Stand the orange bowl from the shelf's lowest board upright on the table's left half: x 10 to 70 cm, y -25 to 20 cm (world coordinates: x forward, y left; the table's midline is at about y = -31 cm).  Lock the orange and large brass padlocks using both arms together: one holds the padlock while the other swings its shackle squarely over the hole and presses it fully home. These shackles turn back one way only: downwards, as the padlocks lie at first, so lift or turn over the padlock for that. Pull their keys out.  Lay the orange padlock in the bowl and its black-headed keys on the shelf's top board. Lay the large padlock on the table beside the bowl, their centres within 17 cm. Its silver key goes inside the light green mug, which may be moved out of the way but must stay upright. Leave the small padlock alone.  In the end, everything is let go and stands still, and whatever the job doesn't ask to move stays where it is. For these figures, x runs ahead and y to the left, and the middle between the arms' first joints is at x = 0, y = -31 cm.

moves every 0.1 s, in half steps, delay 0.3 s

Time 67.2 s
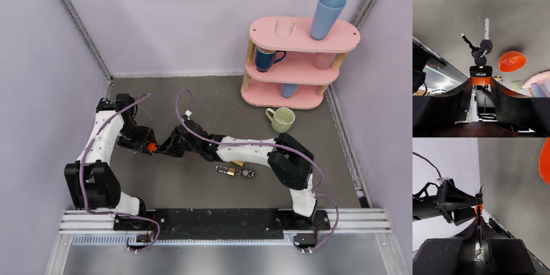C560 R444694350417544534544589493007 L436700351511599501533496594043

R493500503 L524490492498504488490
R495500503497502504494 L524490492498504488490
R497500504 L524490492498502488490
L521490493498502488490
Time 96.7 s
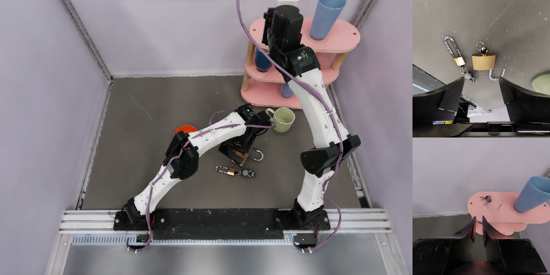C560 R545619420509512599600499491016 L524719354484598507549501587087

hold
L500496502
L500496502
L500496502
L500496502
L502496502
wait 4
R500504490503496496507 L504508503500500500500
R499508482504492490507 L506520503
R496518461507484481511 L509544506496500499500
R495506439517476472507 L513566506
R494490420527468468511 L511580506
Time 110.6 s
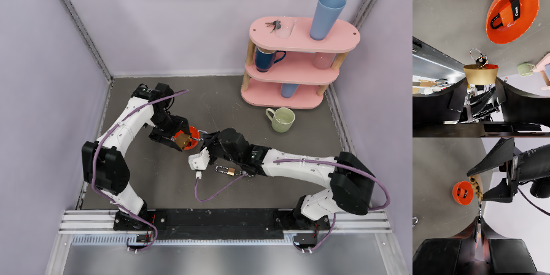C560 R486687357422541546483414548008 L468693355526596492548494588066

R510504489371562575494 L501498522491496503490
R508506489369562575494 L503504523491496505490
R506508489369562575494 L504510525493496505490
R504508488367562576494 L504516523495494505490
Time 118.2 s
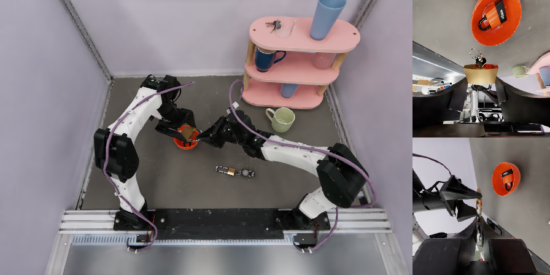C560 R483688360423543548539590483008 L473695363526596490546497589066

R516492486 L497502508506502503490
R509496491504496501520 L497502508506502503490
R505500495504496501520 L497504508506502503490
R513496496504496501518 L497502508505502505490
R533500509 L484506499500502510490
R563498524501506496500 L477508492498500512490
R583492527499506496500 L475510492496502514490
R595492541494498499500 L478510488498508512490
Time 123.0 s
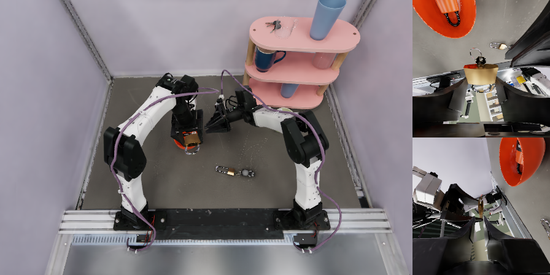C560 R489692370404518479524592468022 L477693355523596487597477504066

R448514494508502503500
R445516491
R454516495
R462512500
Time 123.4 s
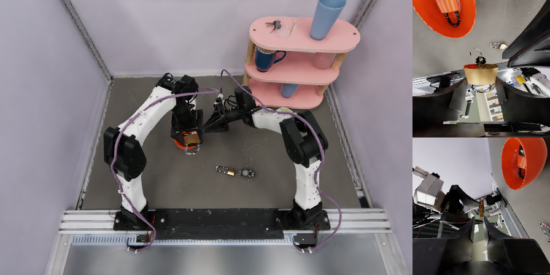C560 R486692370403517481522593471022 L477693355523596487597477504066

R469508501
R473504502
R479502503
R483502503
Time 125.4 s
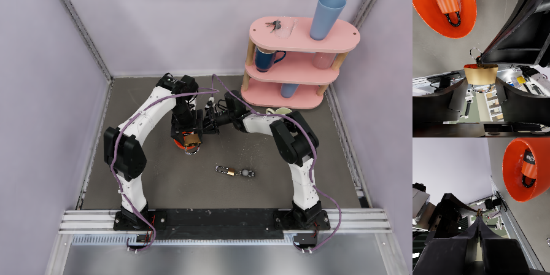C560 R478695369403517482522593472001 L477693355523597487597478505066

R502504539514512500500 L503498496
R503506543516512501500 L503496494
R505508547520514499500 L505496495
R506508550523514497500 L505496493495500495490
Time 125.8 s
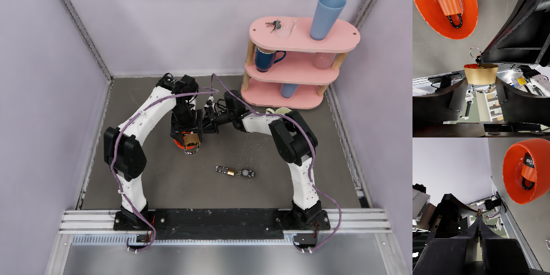C560 R477696370403517482521594473001 L477694355521597488598479504066

R508510552521516497500 L506496489495500495490
R507514556519516497500 L506496487492500497490
R507516558510518498500 L504494485492502497490
R508516562505520497500 L505494481490502496490
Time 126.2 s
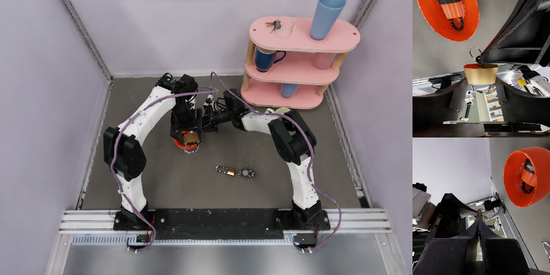C560 R477696371403516482520595477001 L476694357521597490598479505066

R509516558503522496500 L506494477490502496490
R511518560499522496500 L506494475488502496490
R510518564495524495500 L506494475488502496490
R511518560495522495500 L506494475488502498490
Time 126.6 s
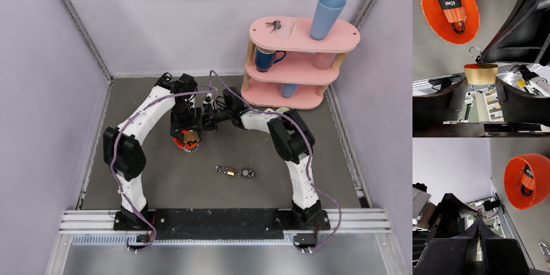C560 R476696373403516481520595478001 L476694358522597492598479505066

R510514550497518495500 L504496485494502499490
R509510534496510497500
R507508521498506498500 L494504515508498503490
R510512516496504497500 L491504519508498503490
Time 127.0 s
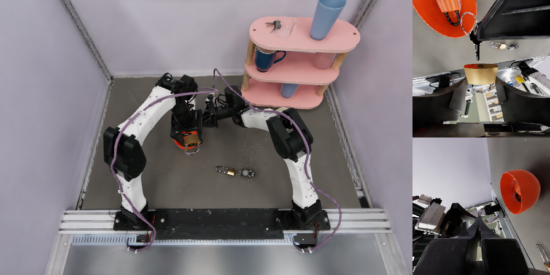C560 R477697380402517489519595475001 L477693354524596485597477505066

R511514510494504497500 L491504519508498503490
R513514510494504497500 L493504517508498503490
R513514510494504497500 L494504515508498503490
R511514510496504497500 L494504513506498503490
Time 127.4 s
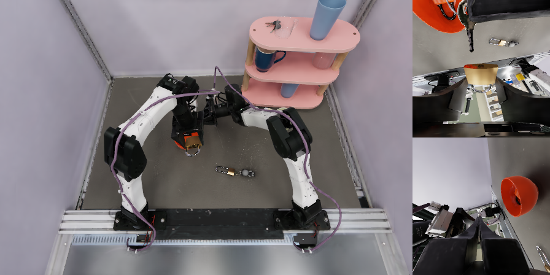C560 R476697382402517491519595475001 L478693352524595483597476505066

R511512508 L494502509
R508510503 L495502505
R504508499 L495500503
R501506496
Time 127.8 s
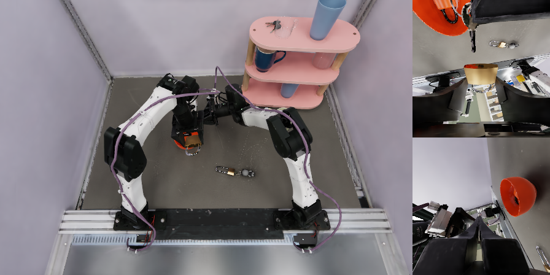C560 R477697383402517492519595474001 L478693353523596485597477504066

R501506494
R501506496
R501506494
R501506496
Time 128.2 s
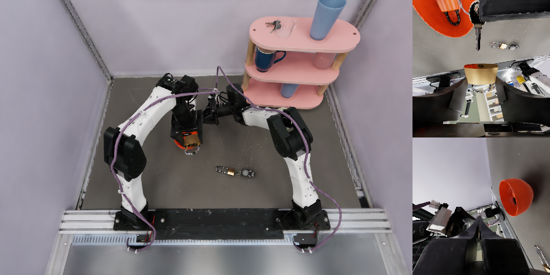C560 R478698384402517493519595474001 L477693354523596486597478505066

R501506496
R501504496
R501502496
hold
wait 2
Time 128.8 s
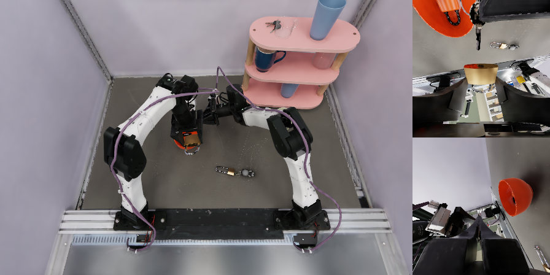C560 R478698383402518493519594473001 L477693354523596486597478505066

hold
R510498502505498497500 L499508496506502503490
R520498503507496493500 L493516491509502506490
R545494507519490485500 L479538477518502515490
R571484513530484478500 L469552465529504523490
R586468518541480474500 L464560458538506528490
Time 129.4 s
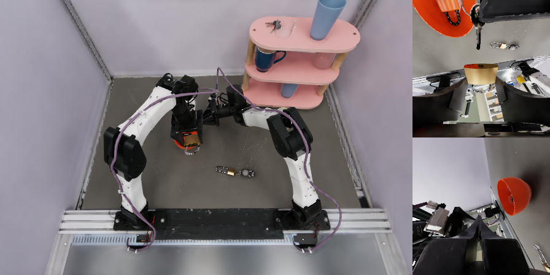C560 R478700383402519492521594472001 L477694354523596486597478505066

R595462511545476473500 L467562462546508529490
R576470492534478479500 L476548486541504523490
R579480484532476475500 L480556501539502520490
R586486483533476471500 L481562507538500518490
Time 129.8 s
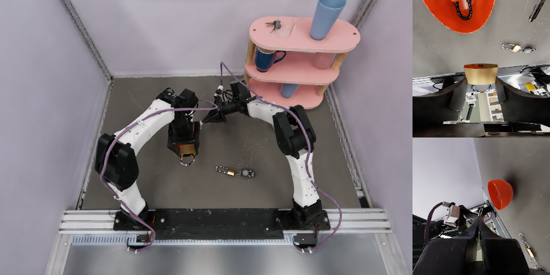C560 R487701387405531491532593483001 L471702346512599493599488501066

R566482490528480478500 L486552510530500515490
R577488498530480474500 L493556509523502510490
R586502495527478470500 L501560520521500505490
R566502494522482475500 L503550521520500503490
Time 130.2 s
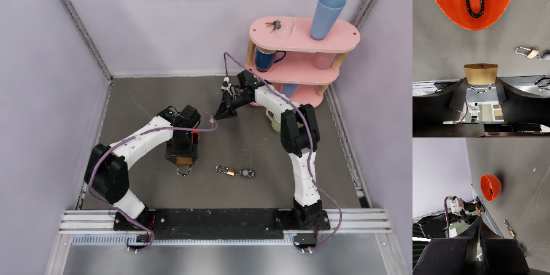C560 R497698388411544489544590501001 L467712341502600505600498498066

R577500500524480473500 L502560514514500504490
R585500497527480470500 L505564517514502502490
R567494500524482477500 L505556517512502502490
R577494502526482474500 L502560512509502506490
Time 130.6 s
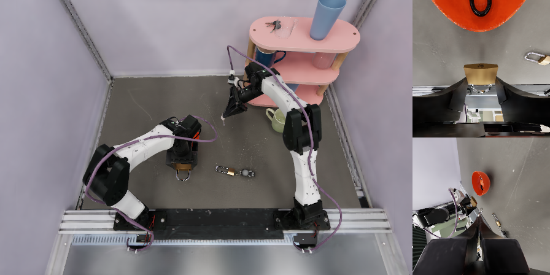C560 R508697389418556489554582517001 L466720341500600509600501498066

R583494503529480472500 L504558515507502505490
R564492502524482477500 L504548515510502504490
R574488508528480474500 L500546510507502505490
R584486507531480472500 L499542508507502505490
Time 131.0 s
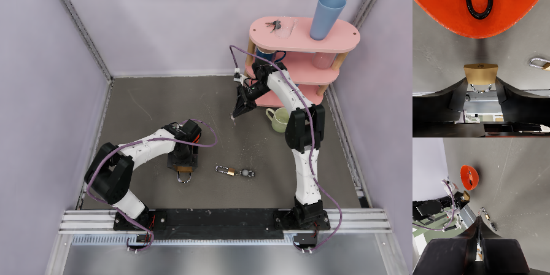C560 R518697389426567490562573530001 L467726342501599511600499498066

R566486504526482478500 L501532508507502505490
R578484506528482474500 L499530506505502507490
R584476509535480473500 L497526506505502507490
R566468506532484479500 L497522506505502507490
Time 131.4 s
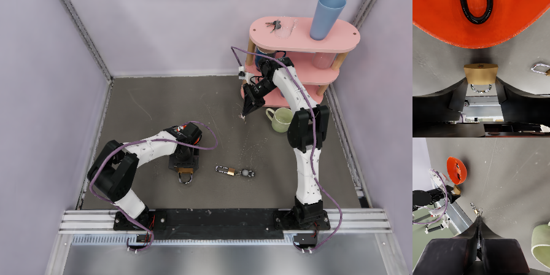C560 R528698391436576493567560543001 L467731342502599513600499498066

R575460510536482477500 L495522503505502507490
R584456507539480474500 L494520501505502507490
R568462503532482479500 L494518501505502509490
R578470504532482477500 L494516501503502509518
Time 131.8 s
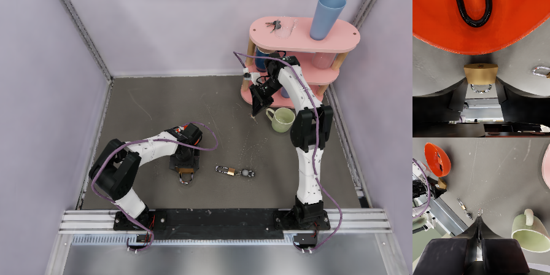C560 R538700393446584497570547554001 L467733343502599513600498498066

R586476509534482475500 L495514503503502509518
R579480510532484477500 L496514501503502507517
R588480518536484475500 L496512501503502507500
R589478524538482476500 L496510499
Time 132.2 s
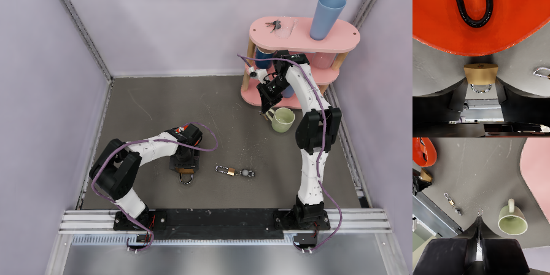C560 R548698393455589504570532564001 L467733343501599514600499498074

R585480524536482477500 L494508497
R575478524533484481500 L495500495
R563478522531486485500 L497490495
R540476516524488490500 L495470495
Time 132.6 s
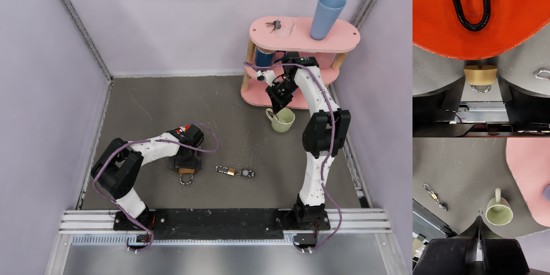C560 R560700394465593511568518571001 L467734344499599516600501497083

R522474514519492493500 L495452495
R510470512517494497500 L497424495
R505470509514496498500 L502404502
R503470505512498498500 L505406505503500494500
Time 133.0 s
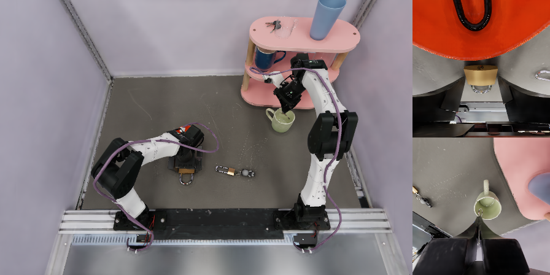C560 R569701395470594516565507576001 L467734343498599515600502497083

R504470503512498498500 L502416500
R504472503510498500500 L495432493
R502482502506500499500 L495440491
R502494502 L499442496
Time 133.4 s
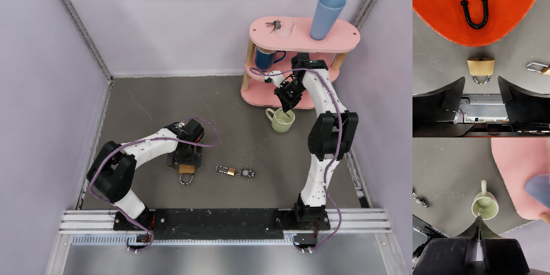C560 R569700396471594519564504577001 L467725344498599516600502497083

R501504504 L501444496
R499504504 L500448498
R499504504 L500450498
R499504504 L502452498
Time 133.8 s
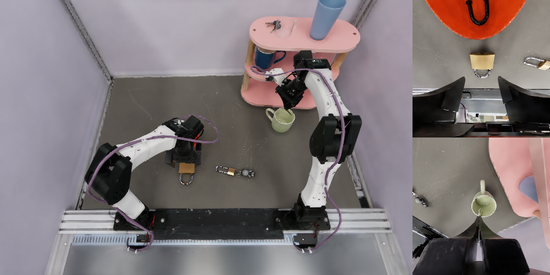C560 R570697396471593523563501577001 L467720343497599514600503497083

R499504504 L502450500503500494500
R499504504 L504454501503500494500
R499504504 L502460500503500494500
R500504502 L502466500503500494500
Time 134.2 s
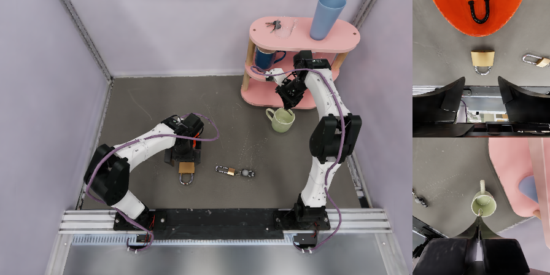C560 R570697396472593523563501577001 L467717343496599513600504497083

R500508500 L502468500503500494500
R500508498 L504470501505500495500
R500506498 L504470503505500495500
L504472503505500495500
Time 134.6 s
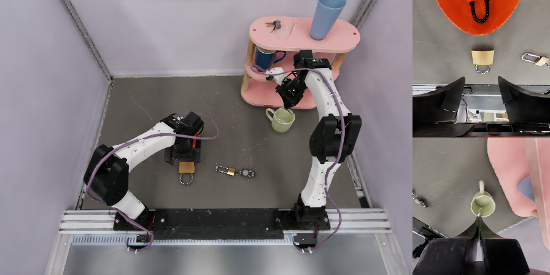C560 R570696397472593523563500577001 L466715343496599513600504497083

L504482501
L502494498
L501502496
L500504498
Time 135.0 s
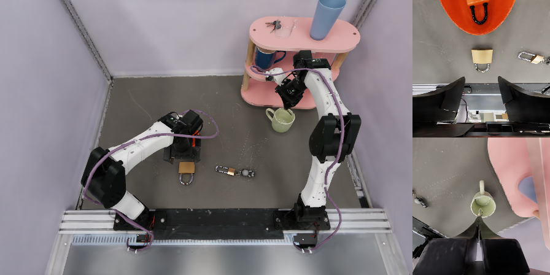C560 R570697397472593523564501577001 L467712343498599515600502497083

L502504498
L502504500
L502504500
L502504500
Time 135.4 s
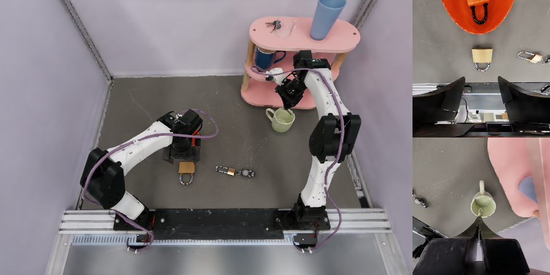C560 R570697397472593523564501577001 L467711343498599515600502497083

L502504500
L502504500
L502504500
L502504500
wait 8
R500504500
R501508504
R505518509
R508530515
R509544520
R507556521
R503564519
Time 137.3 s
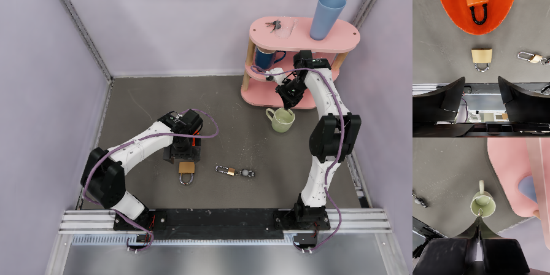C560 R570698397472593522564501577001 L467711343498599515600502497083

R499566518506496501500
R499568520508496501500
R499568522510496502500
R498564526512496502500
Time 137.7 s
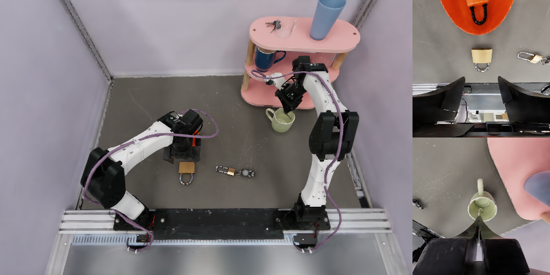C560 R571706397472594519565504576001 L467711343498599515600502497083

R498560526512496502500
R496550526512496502500
R496544524510496502500
R497532522510496502500
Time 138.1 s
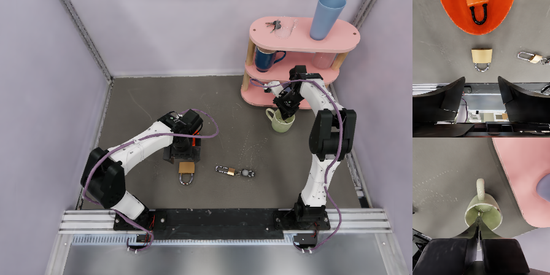C560 R572716396472594519565504576001 L467711343498599515600502497083

R497524520508496501500
R495514517508496501500
R496508515506496501500
R496506512506496501514
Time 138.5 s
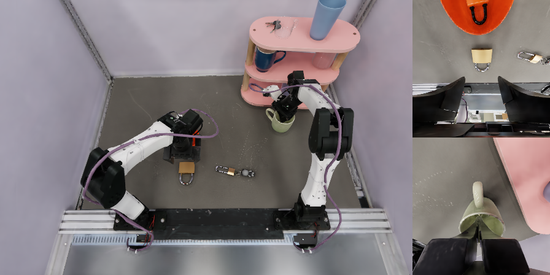C560 R572723397472594520565503576001 L467711343498599515600502497083

R496506510504496501509
R496506510504496501508
R497506508
R497506508
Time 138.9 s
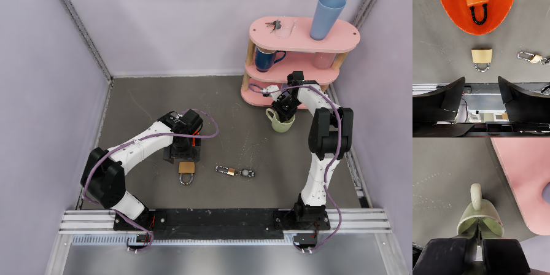C560 R572723398472594522565502576007 L467711343498599515600502497083

R497506504
R496504501
R496502499
R496498499
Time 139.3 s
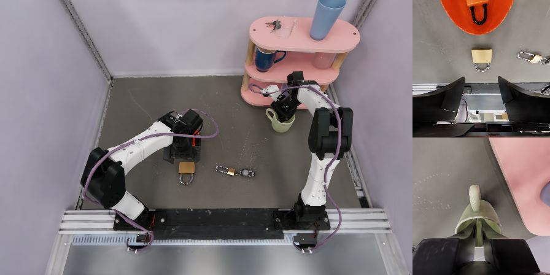C560 R572724399472593523565501576010 L467711343498599515600502497083

R496490499
R496482499
R496462499
R496440499
R498412502
R497392504
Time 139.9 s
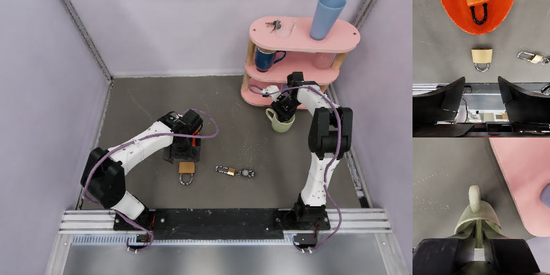C560 R572724399472593523564500577010 L467711343498599515600502497083

R496376497500500502509
R498366490498500502509
R497360481496500501529
R497366477494500501523
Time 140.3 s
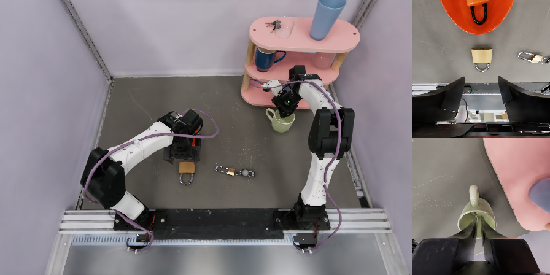C560 R572716401472593523564500577011 L467711343498599515600502497083

R497400469490500500526
R497434467486500502511
R496472463484500501508
R497486469486500502500
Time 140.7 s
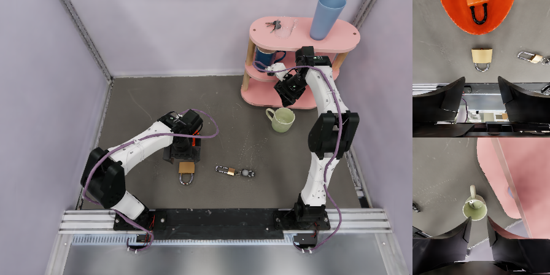C560 R572694404472592529564496577041 L467711343498599515600502497083

R498490475490500500500
R497488483
R498486490
R497484493
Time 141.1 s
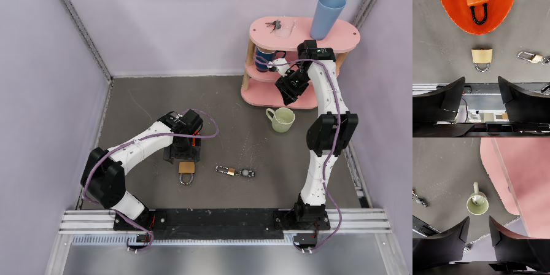C560 R571690401472593524564500577050 L467711343498599515600502497083

R497486495
R496490497
R497498495
hold
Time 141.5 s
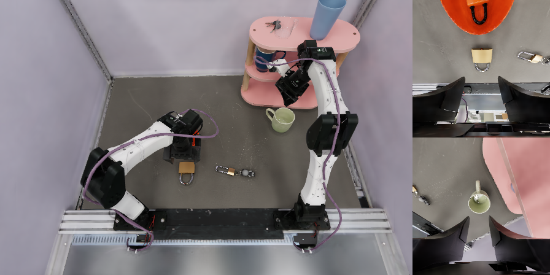C560 R571689400472593522564501577050 L467711343498599515600502497083

hold
hold
hold
hold
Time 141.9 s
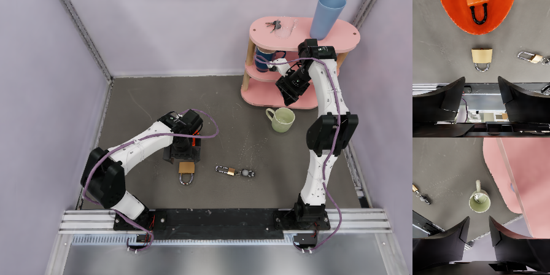C560 R571688400472593522564501577050 L467711343498599515600502497083

hold
hold
hold
hold
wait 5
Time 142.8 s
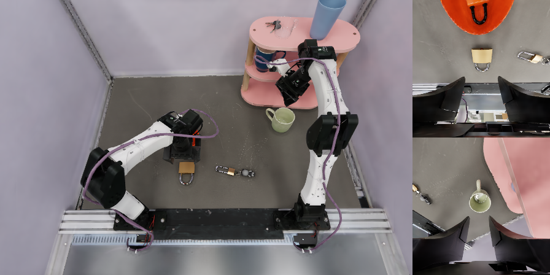C560 R571689400472593522564502577050 L467711343498599515600502497083

done
